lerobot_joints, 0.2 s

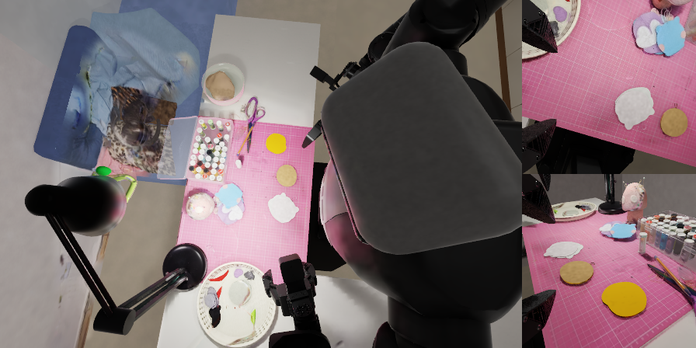R joints 91 -48 -21 -134 -97 15 16, 100 -195 112, 49 65 -57, -34 -46 -82, 85. L joints -129 91 -164 -162 60 60 9, 144 185 127, 11 -33 -94, -95 -31 0, 84. Camera 225 61 882, 2 -19 -98, -100 -8 0
{"right_j1.pos": 90.8, "right_j2.pos": -47.6, "right_j3.pos": -21.0, "right_j4.pos": -134.0, "right_j5.pos": -97.2, "right_j6.pos": 14.8, "right_j7.pos": 16.2, "right_grip.pos": 92, "left_j1.pos": -129.0, "left_j2.pos": 91.2, "left_j3.pos": -164.4, "left_j4.pos": -162.0, "left_j5.pos": 60.1, "left_j6.pos": 59.7, "left_j7.pos": 9.3, "left_grip.pos": 91}

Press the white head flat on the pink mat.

{"done": true}
